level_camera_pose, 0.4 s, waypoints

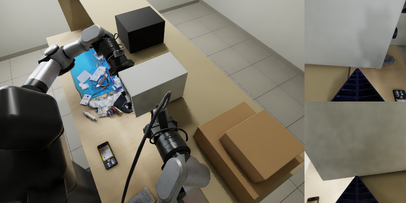R 9 590 340, -33 31 89, 94 -1 35, 0. L -91 599 489, 52 31 -80, -84 0 -54, 0. Camera 1060, 1 83 55, 100 -1 0
R502648335467531589594499535000 L477650372552531420416500446000

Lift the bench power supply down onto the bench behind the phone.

R499650335461531587591500540000 L479650371551531420416500446000
